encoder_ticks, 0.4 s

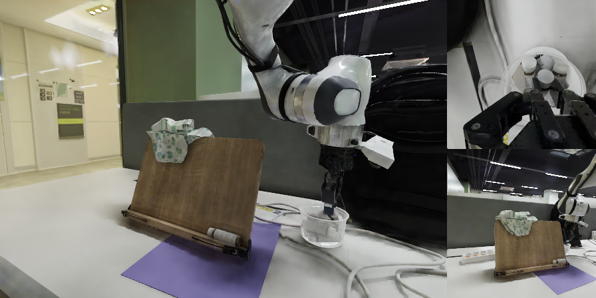R joints -32 48 6 -86 6 142 -114, 678 -326 90, 19 4 -98, -97 15 -19, 20. Camera 85 -328 298, 88 45 -12, 46 -89 2
1680,2592,2122,1069,2112,3667,747,20

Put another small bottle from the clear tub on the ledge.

1664,2526,2127,1042,2116,3627,736,0
